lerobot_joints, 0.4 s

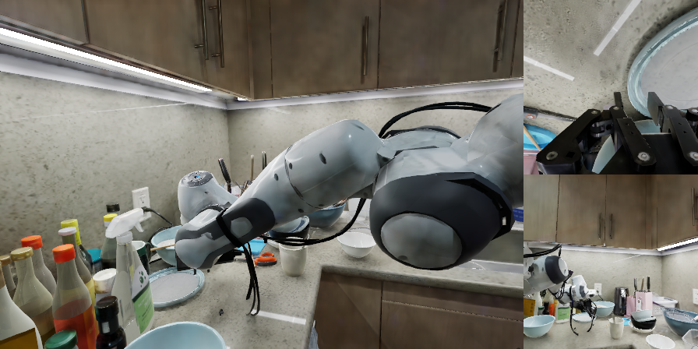R joints 27 70 -22 -51 3 141 43, 861 201 192, 44 -16 -88, 34 94 1, 35. Camera 172 470 585, 79 -59 -16, -60 -80 -4
{"j1.pos": 27.4, "j2.pos": 70.2, "j3.pos": -22.0, "j4.pos": -50.6, "j5.pos": 3.3, "j6.pos": 141.4, "j7.pos": 43.0, "grip.pos": 39}

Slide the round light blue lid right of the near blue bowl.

{"j1.pos": 26.5, "j2.pos": 73.9, "j3.pos": -21.9, "j4.pos": -46.4, "j5.pos": 3.2, "j6.pos": 140.5, "j7.pos": 43.3, "grip.pos": 39}
